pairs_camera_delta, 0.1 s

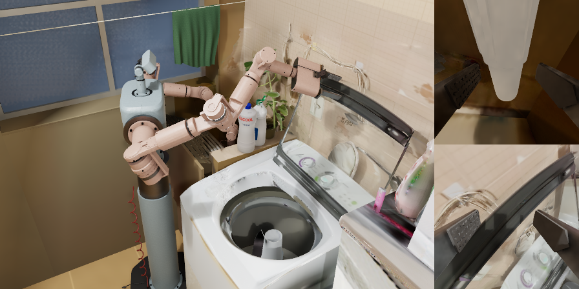R 468 -223 1491, 95 27 17, -16 86 -48, 82. L 59 156 2494, -12 79 60, -70 -50 51, 81. Camera 1603, 0 -83 -56

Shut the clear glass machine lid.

R: position x=+31 y=+10 z=+6 rotation rx=+0.3 ry=-0.3 rz=+0.2 | L: position x=+1 y=-1 z=+1 rotation rx=+0.4 ry=+0.0 rz=+0.0 grip=+1
